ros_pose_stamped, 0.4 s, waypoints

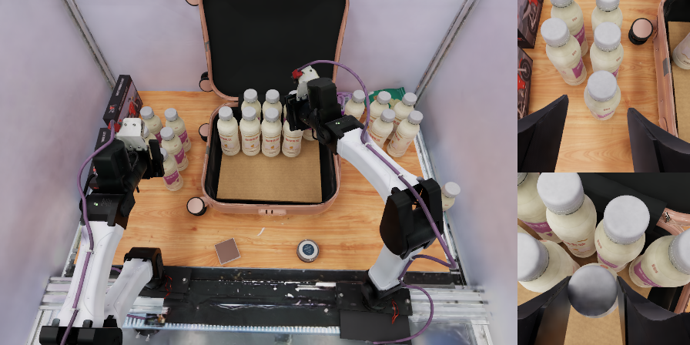R 449 -58 236, 77 43 -48, 49 -87 1, 39. L 264 322 247, 92 5 -39, 6 -100 -1, 57. Camera -189 -25 961, 51 6 -86, 10 -100 -2
right_pose: {position: {x: 0.4493, y: -0.0585, z: 0.2361}, orientation: {x: -0.832, y: -0.218, z: -0.494, w: 0.126}}
right_gripper: {position: 0.0394}
left_pose: {position: {x: 0.2640, y: 0.3223, z: 0.2470}, orientation: {x: -0.833, y: -0.021, z: -0.553, w: 0.018}}
left_gripper: {position: 0.0566}

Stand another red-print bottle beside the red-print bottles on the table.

right_pose: {position: {x: 0.4424, y: -0.0867, z: 0.4017}, orientation: {x: -0.793, y: -0.190, z: -0.563, w: 0.131}}
right_gripper: {position: 0.0244}
left_pose: {position: {x: 0.2640, y: 0.3224, z: 0.2468}, orientation: {x: -0.833, y: -0.022, z: -0.552, w: 0.018}}
left_gripper: {position: 0.0565}
